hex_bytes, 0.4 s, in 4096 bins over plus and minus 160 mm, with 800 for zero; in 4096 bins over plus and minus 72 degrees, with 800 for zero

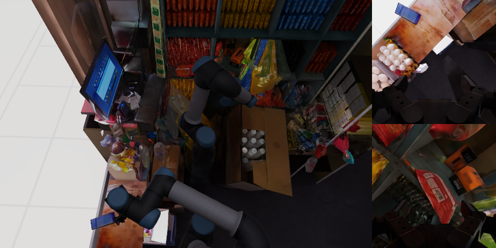R 300 1369 1192, 13 38 92, 68 -71 20, 85. L -246 1147 214, -2 100 1, 70 1 71, 85. Camera 1805, 0 86 52, 100 0 0

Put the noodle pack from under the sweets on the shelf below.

7BA80089B7AC81A760004800800800800800800003
